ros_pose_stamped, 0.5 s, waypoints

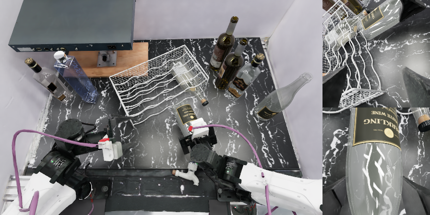R 207 -121 74, 87 25 -43, 35 -92 16, 78. L 181 108 184, 29 -93 -22, -83 -13 -54, 86. Camera -9 -7 789, 42 2 -91, 1 -100 -2
right_pose: {position: {x: 0.2074, y: -0.1214, z: 0.0737}, orientation: {x: -0.823, y: -0.194, z: -0.533, w: 0.026}}
right_gripper: {position: 0.0780}
left_pose: {position: {x: 0.1811, y: 0.1078, z: 0.1838}, orientation: {x: 0.471, y: -0.624, z: 0.587, w: 0.210}}
left_gripper: {position: 0.0861}

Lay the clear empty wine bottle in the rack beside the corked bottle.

right_pose: {position: {x: 0.2057, y: -0.1214, z: 0.0680}, orientation: {x: -0.821, y: -0.204, z: -0.533, w: 0.028}}
right_gripper: {position: 0.0373}
left_pose: {position: {x: 0.1810, y: 0.1077, z: 0.1838}, orientation: {x: 0.471, y: -0.624, z: 0.587, w: 0.210}}
left_gripper: {position: 0.0866}
